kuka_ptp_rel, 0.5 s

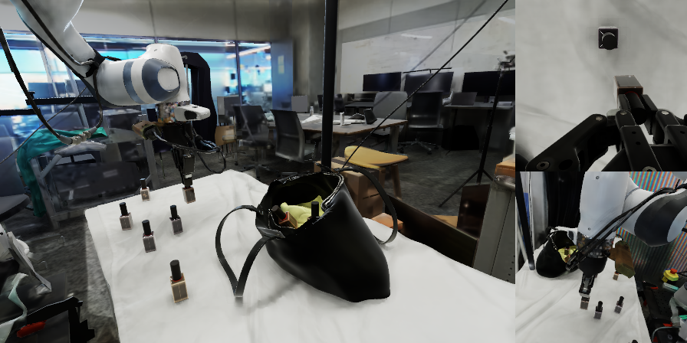R joints -37 20 63 -122 -25 131 40, 521 224 137, 3 -2 -100, 0 100 -2, 17. Camera 322 -469 389, 50 80 -32, 84 -55 -5

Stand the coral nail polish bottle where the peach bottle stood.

PTP_REL {A1 14.07, A2 8.31, A3 -6.53, A4 9.98, A5 -5.20, A6 -2.95, A7 7.34}
GRIP(0.0)
